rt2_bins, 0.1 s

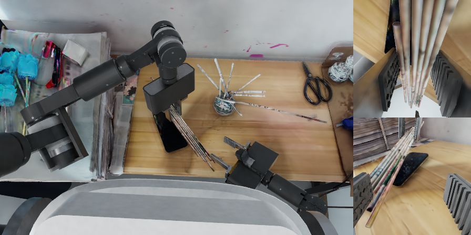R 272 -120 78, 54 81 -22, 80 -58 -16, 60. L 370 21 88, -37 -9 -92, 63 -75 -18, 28. Camera 62 -3 1022, 30 1 -95, 5 -100 0

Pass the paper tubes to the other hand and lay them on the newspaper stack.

0 126 125 128 128 128 128 63 133 137 136 130 128 115 181
